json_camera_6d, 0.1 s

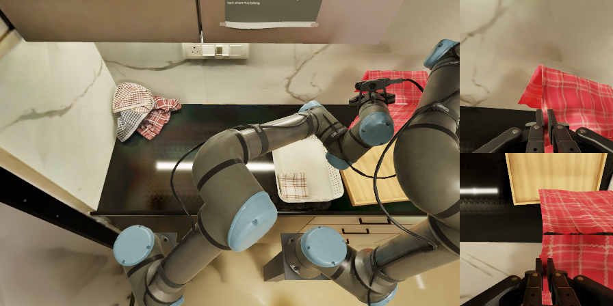R 710 -219 872, -7 14 99, -100 3 -7, 9. L 483 -204 860, 39 -50 77, 88 -3 -47, 9. Camera 996, 1 -50 -86
{"right": {"position": [0.710, -0.219, 0.872], "rotation": [0.038, 0.990, -0.134, -0.997, 0.029, -0.072], "gripper": 0.009}, "left": {"position": [0.483, -0.204, 0.860], "rotation": [-0.259, -0.864, -0.431, 0.883, -0.032, -0.468], "gripper": 0.009}}

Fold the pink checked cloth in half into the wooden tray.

{"right": {"position": [0.718, -0.220, 0.886], "rotation": [0.053, 0.986, -0.158, -0.995, 0.040, -0.090], "gripper": 0.000}, "left": {"position": [0.491, -0.201, 0.876], "rotation": [-0.271, -0.866, -0.420, 0.883, -0.051, -0.466], "gripper": 0.000}}
